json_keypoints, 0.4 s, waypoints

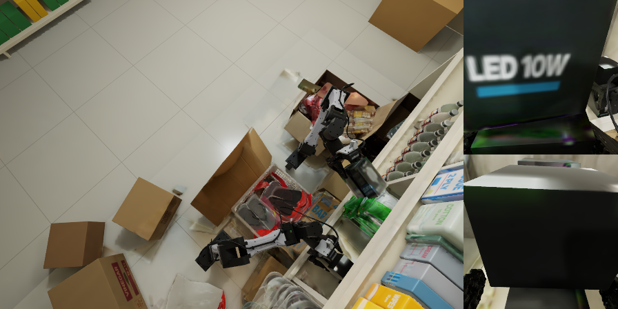R 379 -32 607, 99 0 -14, 1 -100 3, 93. L 187 244 760, 95 -29 -13, -30 -96 0, 60. Camera -10 -227 1640, -21 22 -95, 73 69 0
{"right": {"points": [259.8, -32.3, 623.2, 378.3, 24.3, 604.8, 379.0, -88.4, 608.3]}, "left": {"points": [72.9, 279.5, 774.8, 174.8, 206.2, 759.6, 198.5, 282.7, 760.0]}}

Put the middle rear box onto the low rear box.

{"right": {"points": [277.0, -36.9, 668.1, 395.2, 21.1, 651.0, 396.5, -92.5, 652.8]}, "left": {"points": [72.8, 279.5, 774.8, 175.5, 208.6, 759.6, 197.6, 280.1, 759.9]}}
